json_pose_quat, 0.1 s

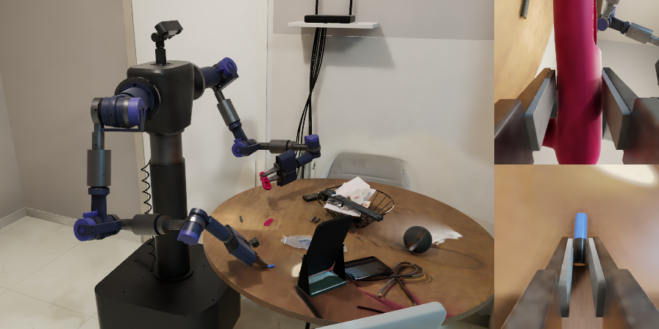R 520 -376 21, 57 43 -71, 61 -80 1, 11. L 366 119 132, -55 -82 -17, 0 -20 98, 29. Camera 937 -1678 887, -32 88 -34, 94 34 0
{"right": {"position": [0.520, -0.376, 0.021], "rotation": [0.120, -0.875, -0.296, -0.364], "gripper": 0.011}, "left": {"position": [0.366, 0.119, 0.132], "rotation": [0.605, 0.743, -0.183, -0.220], "gripper": 0.029}}

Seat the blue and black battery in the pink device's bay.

{"right": {"position": [0.519, -0.375, 0.038], "rotation": [0.121, -0.875, -0.296, -0.364], "gripper": 0.000}, "left": {"position": [0.366, 0.118, 0.132], "rotation": [0.605, 0.743, -0.182, -0.221], "gripper": 0.000}}
